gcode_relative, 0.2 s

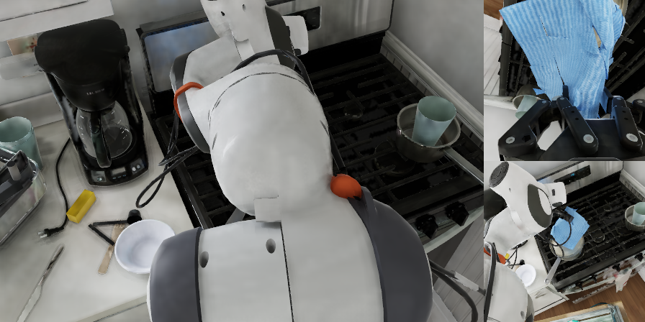R 454 -119 321, 24 -37 -90, 83 55 0, 45. Camera -243 115 969, 64 -14 -76, -22 -98 -1

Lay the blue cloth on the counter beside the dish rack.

G91 G1 X-0.3 Y0.3 Z0.2 A0.1 B-0.3 C0.1 S5.9
